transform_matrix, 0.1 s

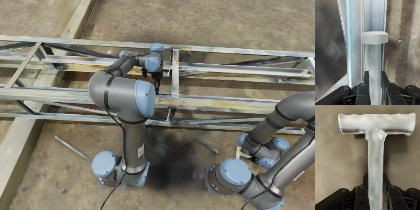R 186 -598 20, 3 10 -100, 96 -29 0, 22. L 511 84 306, -30 -1 -95, 95 3 -30, 18. Camera -182 49 1214, 54 2 -84, 5 -100 1
right matrix: 0.291 0.956 0.027 0.186 0.952 -0.292 0.095 -0.598 0.099 -0.002 -0.995 0.020; gripper: 0.022
left matrix: -0.032 0.954 -0.299 0.511 0.999 0.030 -0.011 0.084 -0.002 -0.299 -0.954 0.306; gripper: 0.018

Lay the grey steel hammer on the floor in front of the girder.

right matrix: 0.276 0.960 0.046 0.189 0.955 -0.279 0.096 -0.594 0.106 0.018 -0.994 0.051; gripper: 0.000
left matrix: -0.004 0.964 -0.265 0.517 1.000 0.007 0.009 0.086 0.011 -0.265 -0.964 0.327; gripper: 0.000
